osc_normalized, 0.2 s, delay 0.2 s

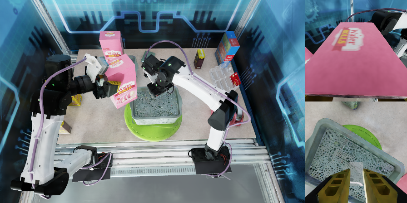R 269 -33 215, 20 13 -97, 52 -85 -1, 22. L 216 136 416, 47 -80 -36, -86 -51 2, 61. Camera -173 33 931, 48 -5 -87, -7 -100 2

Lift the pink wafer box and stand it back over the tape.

[0.000, 0.001, -0.002, 0.000, 0.000, 0.000, 1.00, 0.001, 0.000, 0.003, 0.000, 0.000, 0.000, -0.07]
